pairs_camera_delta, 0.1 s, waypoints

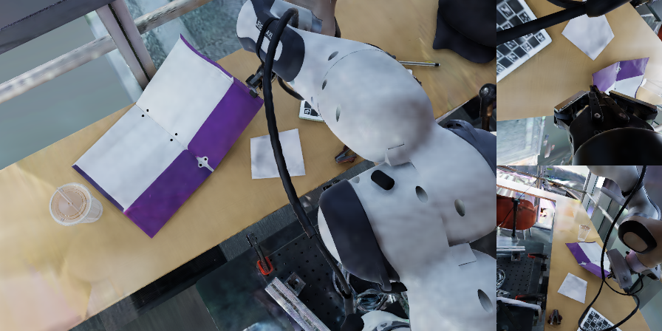R 18 -185 950, -34 44 83, -62 56 -55, 2. Camera 989, 0 -25 -97

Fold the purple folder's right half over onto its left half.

position x=+0 y=+23 z=-68 rotation rx=+6.7 ry=+5.9 rz=-2.0 grip=-2
